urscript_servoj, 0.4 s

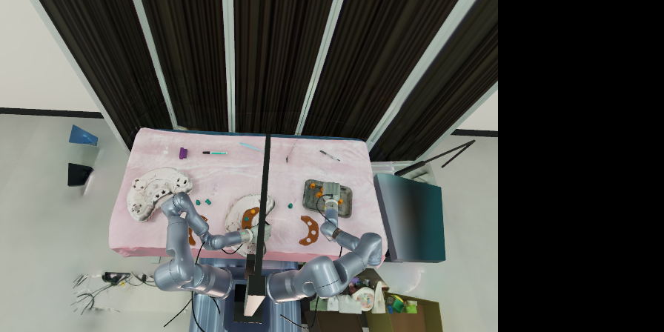R joints 27 -88 30 -77 -39 50 -59, 488 -377 64, 25 22 -94, 97 -5 25, 16, tips -18 97 114, -36 115 137, -40 79 98, -50 82 79, -68 78 74. L joints -73 -98 -5 -113 30 50 123, 280 -25 82, 52 23 -82, 0 -96 -27, 83, tips -8 73 134, 4 146 142, 15 78 86, 28 81 72, 46 79 68. Camera -146 24 1382, 51 0 -86, 4 -100 3
servoj([0.4712, -1.5428, 0.5227, -1.3458, -0.6747, 0.8688, -1.0239]) # right
rq_move(217) # right
set_thumb([-0.018, 0.097, 0.114]) # right
set_index([-0.036, 0.115, 0.137]) # right
set_middle([-0.040, 0.079, 0.098]) # right
set_ring([-0.050, 0.082, 0.079]) # right
set_little([-0.068, 0.078, 0.074]) # right
servoj([-1.2681, -1.7145, -0.0894, -1.9773, 0.5180, 0.8808, 2.1468]) # left
rq_move(49) # left
set_thumb([-0.008, 0.073, 0.134]) # left
set_index([0.004, 0.146, 0.142]) # left
set_middle([0.015, 0.078, 0.086]) # left
set_ring([0.028, 0.081, 0.072]) # left
set_little([0.046, 0.079, 0.068]) # left

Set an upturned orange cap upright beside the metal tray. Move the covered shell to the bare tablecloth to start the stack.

servoj([0.4498, -1.6436, 0.3851, -1.3860, -0.8969, 1.0975, -1.1649]) # right
rq_move(234) # right
set_index([-0.036, 0.116, 0.137]) # right
servoj([-1.2909, -1.6736, -0.1587, -1.7938, 0.4906, 0.7139, 2.0502]) # left
rq_move(93) # left
set_thumb([-0.008, 0.072, 0.134]) # left
